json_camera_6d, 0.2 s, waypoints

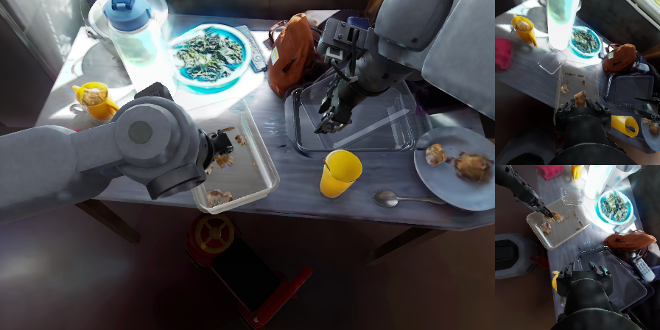R 145 -88 637, -18 25 95, 26 -92 29, 45. L -55 -21 634, 16 1 99, 87 -46 -14, 33. Camera 697, -1 -45 -89
{"right": {"position": [0.145, -0.088, 0.637], "rotation": [-0.950, -0.295, -0.103, 0.256, -0.923, 0.287], "gripper": 0.045}, "left": {"position": [-0.055, -0.021, 0.634], "rotation": [-0.457, -0.886, 0.082, 0.875, -0.464, -0.140], "gripper": 0.033}}

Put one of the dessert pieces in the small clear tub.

{"right": {"position": [0.124, -0.089, 0.641], "rotation": [-0.955, -0.269, -0.128, 0.220, -0.926, 0.307], "gripper": 0.046}, "left": {"position": [-0.070, -0.038, 0.637], "rotation": [-0.506, -0.860, 0.066, 0.850, -0.510, -0.135], "gripper": 0.030}}
